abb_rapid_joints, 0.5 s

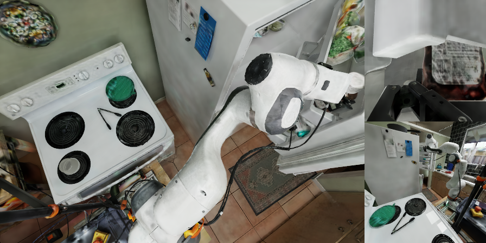R joints -22 1 30 -76 -47 128 50, -15 -715 621, -47 -78 -41, 86 -51 -1, 77. Camera 50 -181 1073, 28 -20 -94, -59 -81 0
MoveAbsJ [-21.9,1.2,29.9,-75.6,-47.1,127.9,50.0], vmax, fine, tool0;
g_MoveTo 77.0;

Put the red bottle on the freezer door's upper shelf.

MoveAbsJ [-20.7,3.7,30.3,-71.7,-43.6,125.0,46.3], vmax, fine, tool0;
g_MoveTo 37.6;
